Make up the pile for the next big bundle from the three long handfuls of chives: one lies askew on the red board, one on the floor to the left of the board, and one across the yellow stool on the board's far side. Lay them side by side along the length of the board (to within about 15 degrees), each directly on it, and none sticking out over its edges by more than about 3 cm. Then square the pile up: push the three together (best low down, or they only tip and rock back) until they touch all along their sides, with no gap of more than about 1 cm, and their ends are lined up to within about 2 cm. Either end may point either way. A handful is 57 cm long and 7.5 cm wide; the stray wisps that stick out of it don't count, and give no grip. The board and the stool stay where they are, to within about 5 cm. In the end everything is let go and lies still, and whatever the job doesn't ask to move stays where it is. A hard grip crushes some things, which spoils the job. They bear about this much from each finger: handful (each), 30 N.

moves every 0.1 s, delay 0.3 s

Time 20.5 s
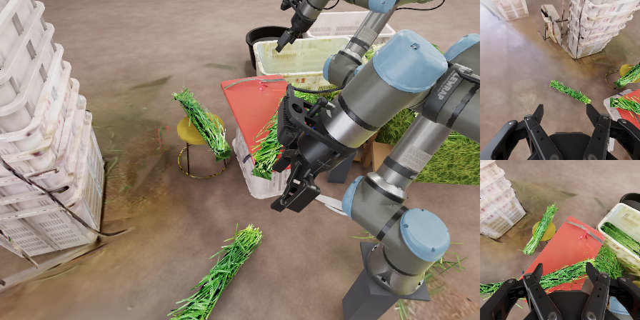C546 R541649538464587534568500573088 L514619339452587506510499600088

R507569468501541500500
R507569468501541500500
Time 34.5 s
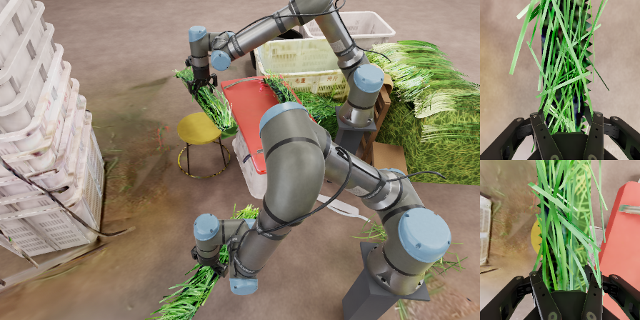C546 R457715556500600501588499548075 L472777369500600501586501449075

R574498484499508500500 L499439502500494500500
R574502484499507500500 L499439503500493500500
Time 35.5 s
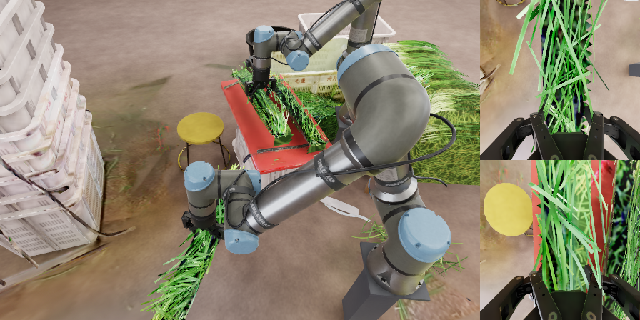C546 R527712540499600500595501530075 L472721375500600501596500471075

R502531500 L516467549500491500500
R502523500 L518473551500491500500
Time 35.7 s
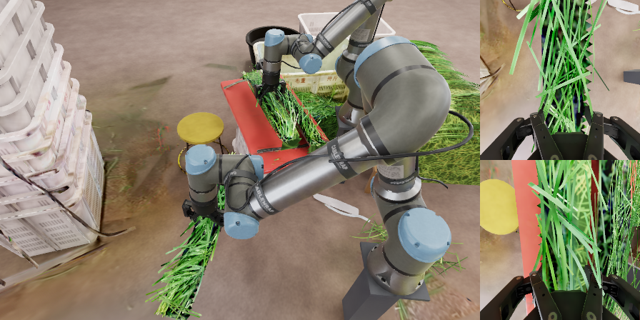C546 R533714539499600500596501528075 L474714379500600501597500475075

R501512500 L519482555500492500500
R502509500 L520486556500492500500
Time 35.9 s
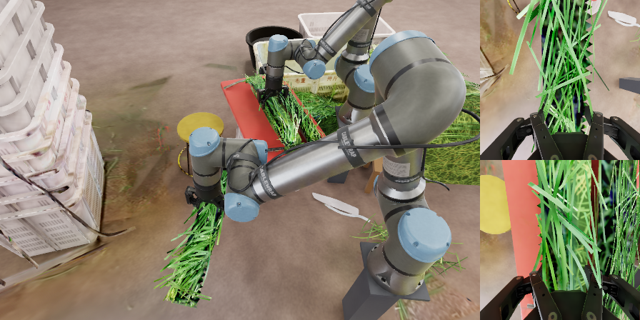C546 R535722538499600500596501527075 L477705389500600501598500482075

R502505500500500499514 L521494557500493500500
R502504500500500499514 L521498557499493500500
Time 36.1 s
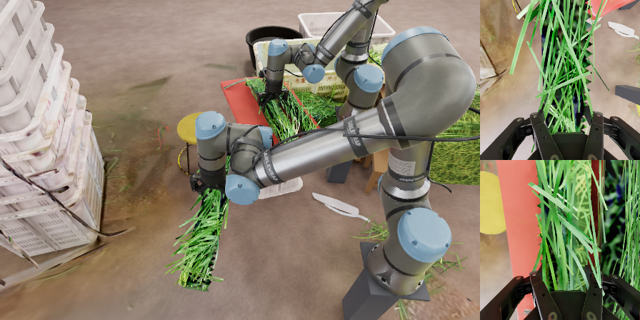C546 R535724538499600500596501527075 L481702399500600501599500487075

R501502500500500499513 L521502557499493500500
R501501500 L521503558500493500500
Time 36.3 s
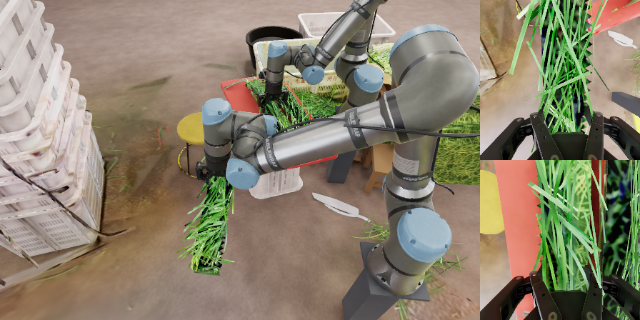C546 R535725538499600500596501527075 L484700407500600501600500491075

R501494500 L521504557500493499500
R501488500 L521504558500494499500
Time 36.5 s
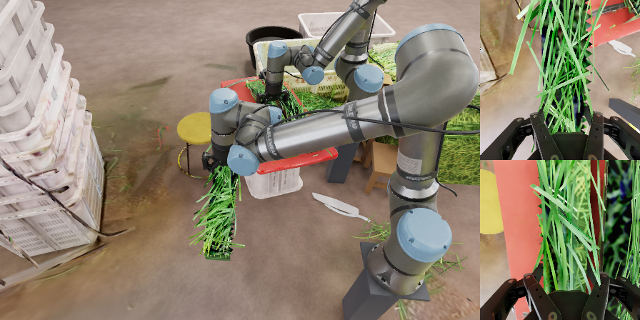C546 R535725538499600500596501527088 L488700420500600500600500497075

R500469501 L522505558500494499500
R500456502 L522505558500494500500
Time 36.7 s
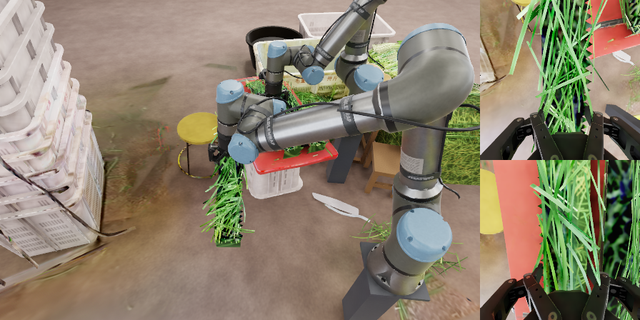C546 R535725538500600500596500527088 L491700428500600501600500500075

R494441513500503501500 L522505557500493500500
R489438522500506500500 L522505557499493500500
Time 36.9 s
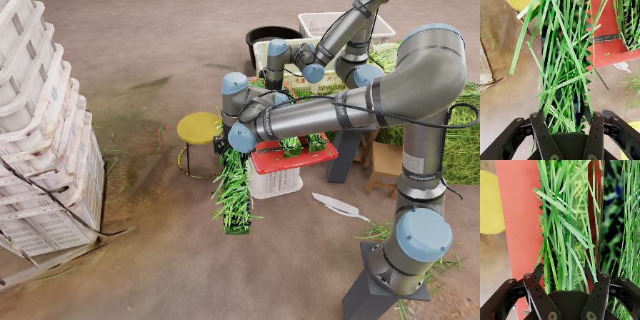C546 R535722538500600500596500527088 L495701438500600501600500504075

R479445540500519500500 L522505557499493500500
R474456550500530500500 L521505558500494500500
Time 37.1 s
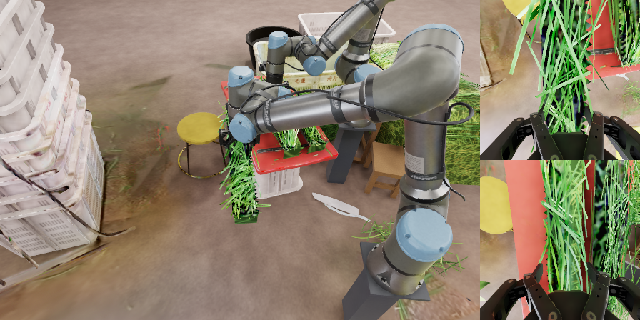C546 R535713539500600500596500527088 L499701449500600501600500508075

R469471561500536500500 L520506558500494499500
R468477563500535499500 L519507558500494499500
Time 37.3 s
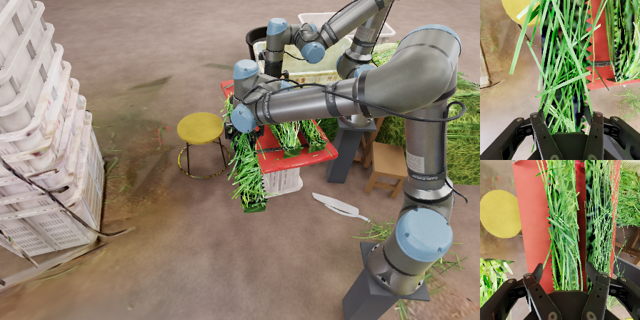C546 R533701544500600500598501522088 L503702459500600501599500513075

R467482565500533499500 L515508559499493499500
R467481565500534499500 L512510560500493500500
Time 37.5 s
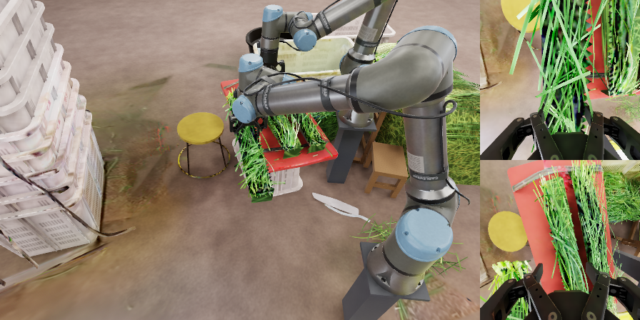C546 R526692556499600500600501495088 L508703472500600501598500518075

R467482565500533500500 L507512560500495500500
R467481566500534499500 L505513560
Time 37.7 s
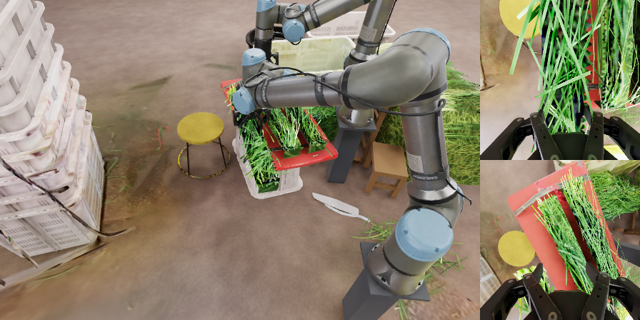C546 R520688568499600500597500474088 L511704483500600501598500522075

R467482565500533499500 L500515559
R466482565500534499500 L497516559
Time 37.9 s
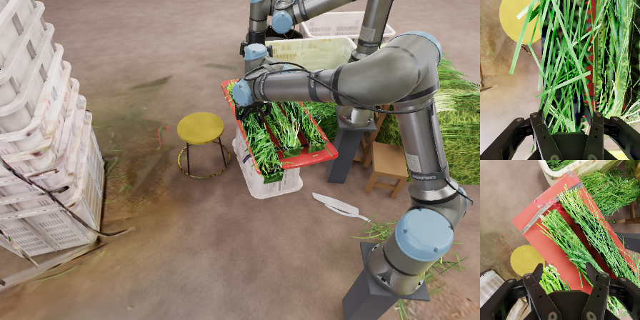C546 R513684580499600500589500454088 L512706494500600501597500526075

R467482565500533500500 L494518556
R467482565500534500500 L493517555
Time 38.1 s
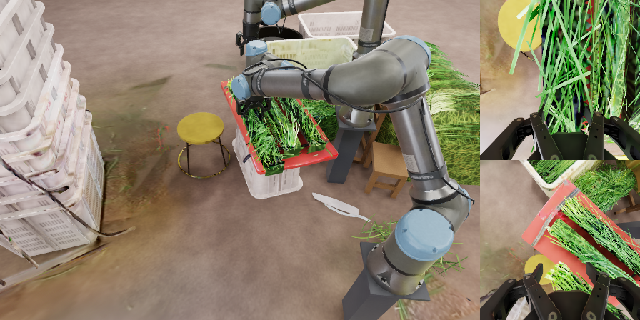C546 R507680592500600500577500436088 L513708505500600501597500526075

R471484558499530500500 L493516545499499500500
R474487551499526499500 L494513538
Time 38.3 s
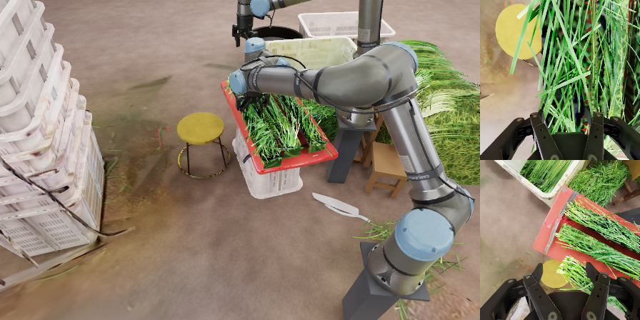C546 R501677604499600500561500421088 L511710516500600501596500526075

R483492535499517499500 L497510524
R488496523500512499500 L499507517
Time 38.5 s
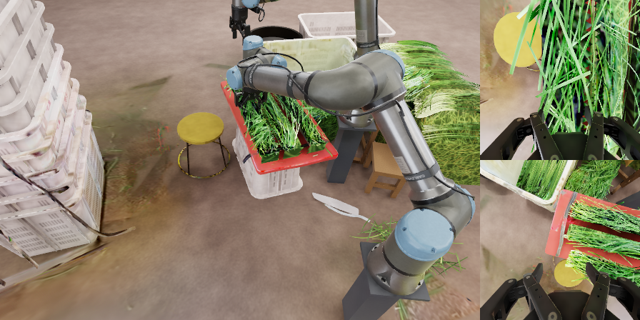C546 R495673616499600500544500410088 L510713525500600501596500526075

R496500509500505500500 L501505506
R498502504 L501503503
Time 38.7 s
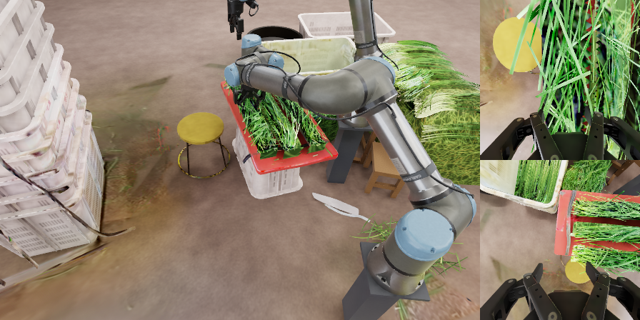C546 R491670623499600499532500405088 L508714530500600501596500527075

R501503501 L501503500
R501502500 L501502501
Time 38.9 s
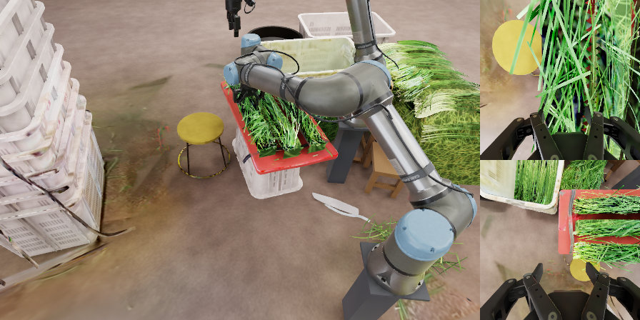C546 R490670625499600500527500404088 L508715532500600501596500527075

R501502500 L501502501
R501502500 L501502500
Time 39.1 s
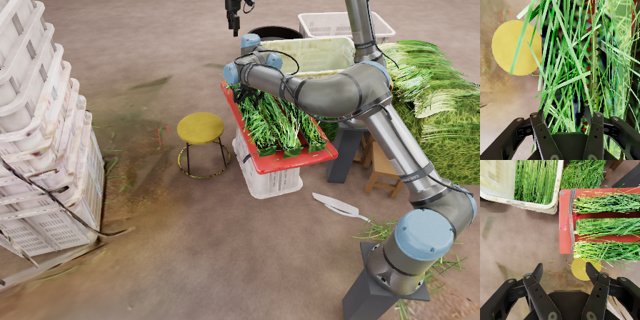C546 R490670626499600500528500404088 L508715532500600500596500527075

L501502500
hold
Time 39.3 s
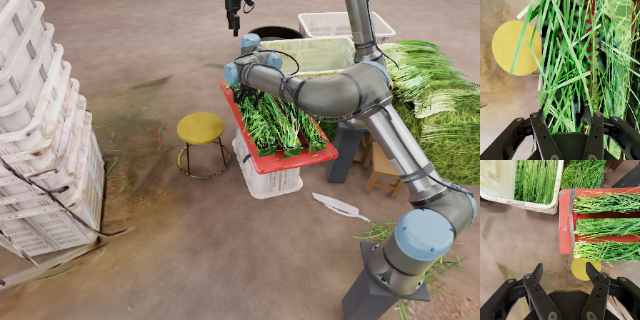C546 R490670626499600500528500404088 L508715532500600500596500527075

hold
hold
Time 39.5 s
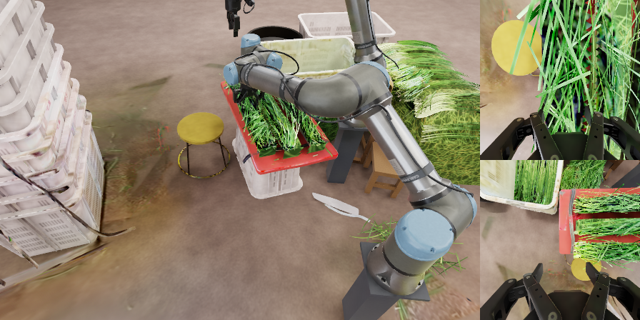C546 R490670626499600500528500404088 L509715532500600500596500527075

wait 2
L501505499
L501509499
L502516498
L502520498
L502520498
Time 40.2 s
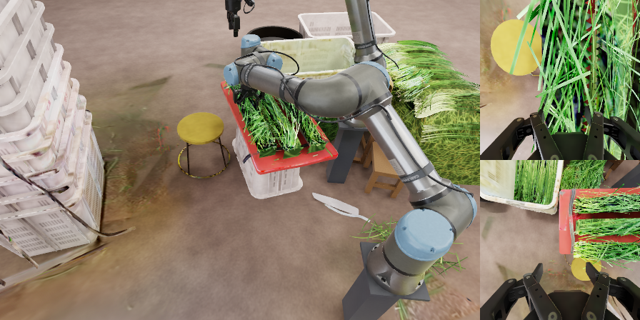C546 R490670626499600500528500404088 L509717532500600500596500527075

L501515500
L500509500
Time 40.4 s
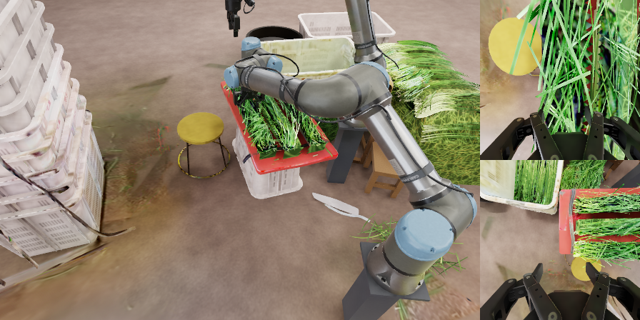C546 R490670626499600500528500404088 L509719531500600500596500527075

L500506500
L500503500500500500513
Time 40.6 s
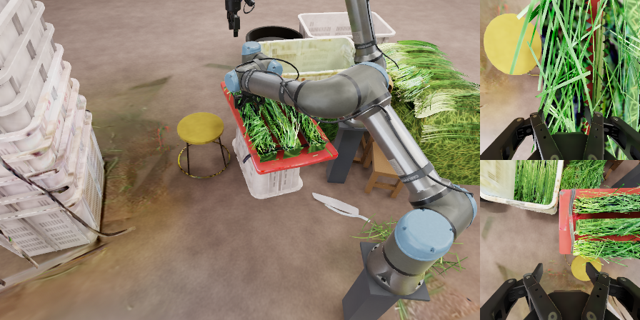C546 R490670626499600500528500404088 L509723531500600500596500527075

L500502500500500500513
L500500500500500500512
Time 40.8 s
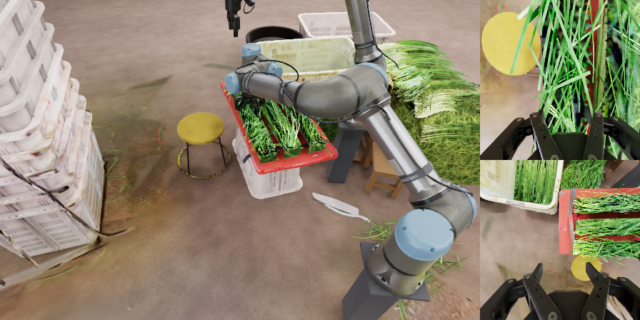C546 R490670626499600500528500404088 L510724531500600500596500527075

L500499500
L500493500
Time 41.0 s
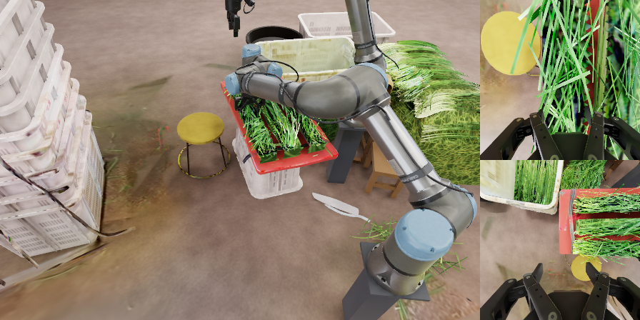C546 R490670626499600500528500404088 L510725531500600500596500527087

L500486500
R500502494 L500467499
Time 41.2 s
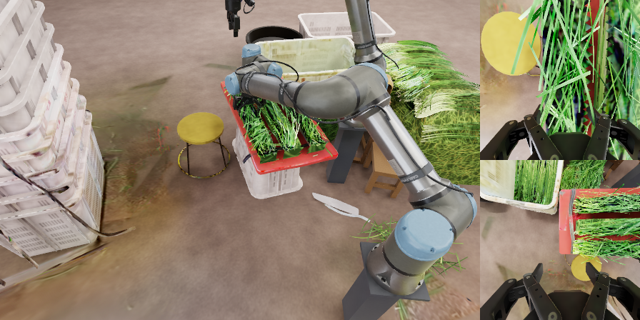C546 R490670626499600500528500404088 L510725531500600500596500527088

R500505489500500499500 L500451498
R500510473501500498500 L506437486502500500500
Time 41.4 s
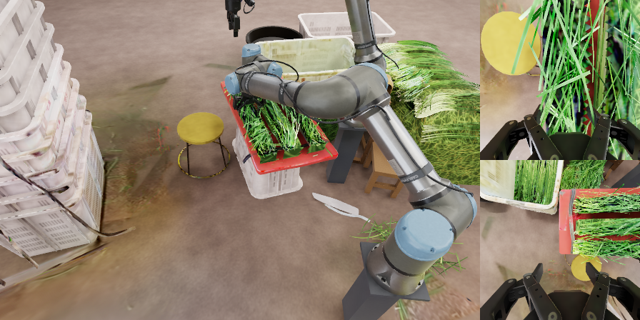C546 R490670626499600500528500404088 L510724531500600500596500527088

R501513463501500497500 L511434475503500500500
R502519447502500497500 L520443455506500501500
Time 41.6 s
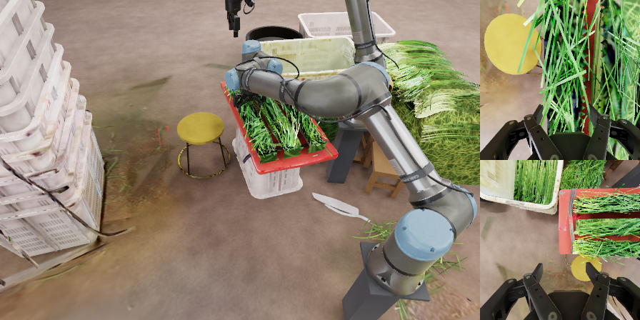C546 R490672624500600499527499404088 L510716531500600500596500527088

R502522440501500497500 L525457446508500503500
R502525433502500497500 L531471435510500503500
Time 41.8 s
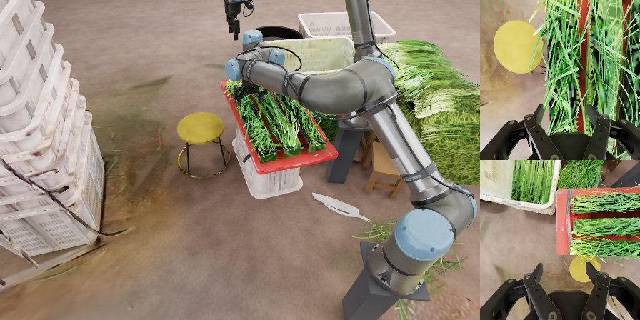C546 R491675618502600500528499404088 L512704527500600501596499527088

R502525433501500496500 L531476435510500503500
R502525433502500496500 L531480432509500503500
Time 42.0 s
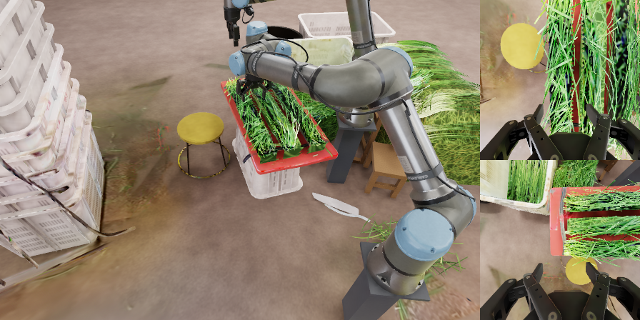C546 R491678610504600500527499404088 L515698520499600504596499527088

R501525433502500496500 L531481433509500503500
R502525433502500496500 L532481433509500503500
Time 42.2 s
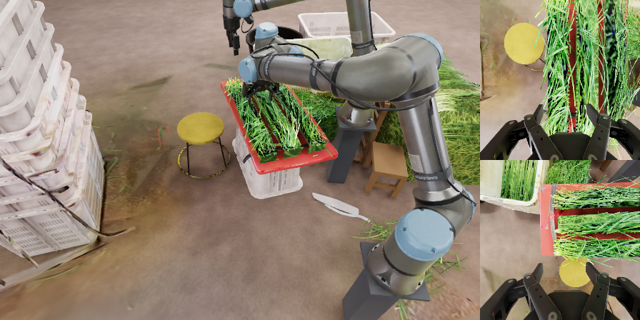C546 R491684595507600501527500404088 L522692505497599512596499527088

R502525433501500496500 L532481433509500502500
R502525433501500496500 L532481433509499502500
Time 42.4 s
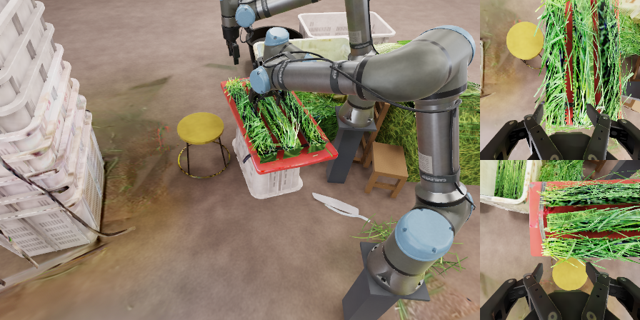C546 R492689582510600502527500404088 L528689493495598517596500527088

R502526433501500497500 L531481433509499502500
R502527433502500496500 L532482433509500503500
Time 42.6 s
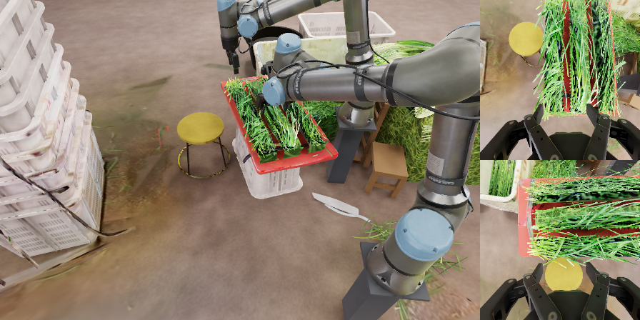C546 R492694570513599503527500404088 L534686480494597523596500527088

R502527433501500496500 L532482433509500503500
R501524441501500496500 L529484440508500503500
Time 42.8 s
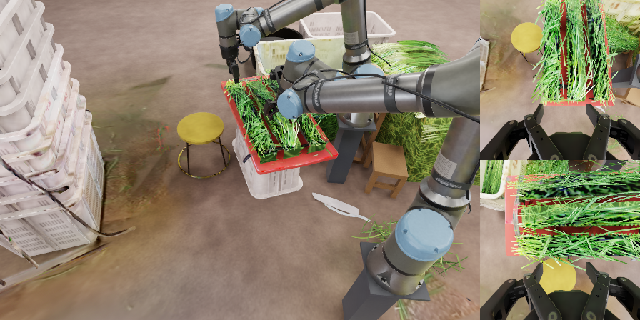C546 R492699558515599504527500404088 L540683468493596528596499528088

R502521449 L525485448507500502500
R501514466501500498500 L517490464505500502500
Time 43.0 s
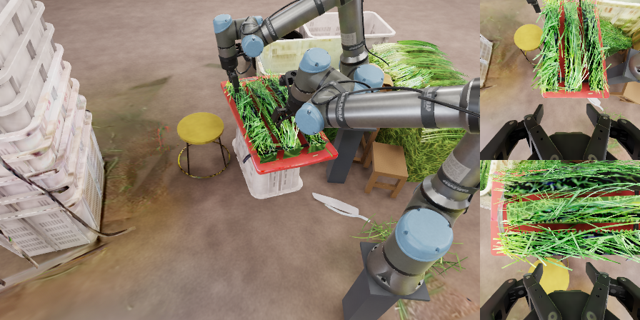C546 R493704546518598505527500404088 L546679455491594534596499527088

R501509477 L511493475504500501500
R500503490 L505498489
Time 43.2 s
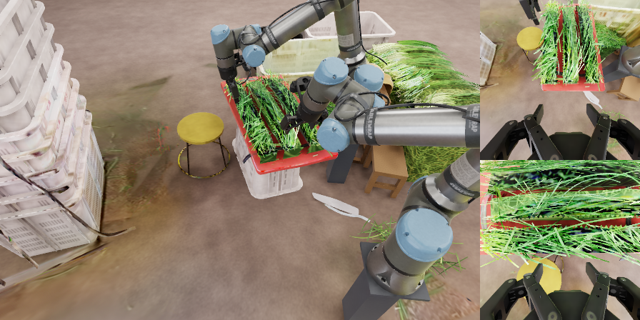C546 R493708536519598505527500404088 L551677445490592538596499527088

R500501495 L502499495
hold
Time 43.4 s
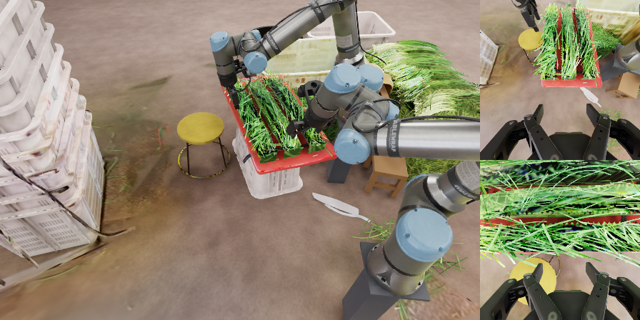C546 R493710531520598506527500404088 L553675440489591540596500528088

hold
hold
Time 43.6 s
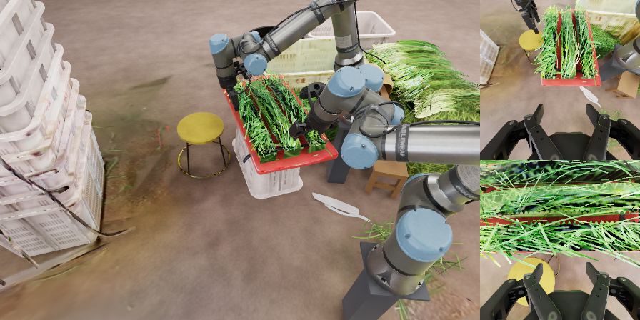C546 R493710530520598506527500404088 L553675439489590541596499527088

R500506499
R500512499
R500528499
R500539499
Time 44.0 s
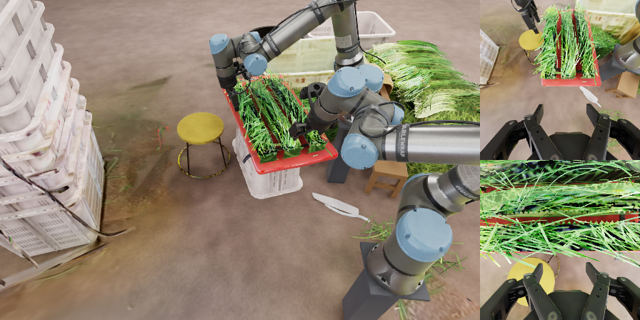C546 R493711530520598506527500404088 L553675439489590541596499527088

R500547500
R500547500
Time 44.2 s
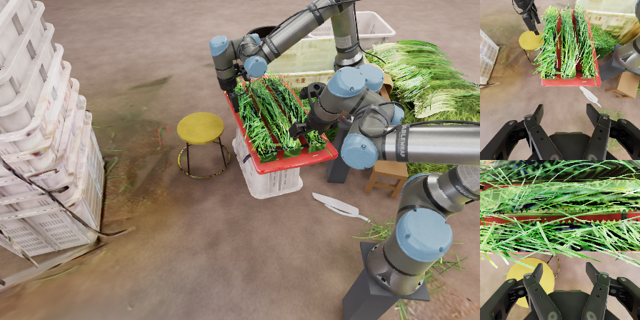C546 R493715530520598506527500404088 L553675439489590541596499527088

R507535502
R513523504
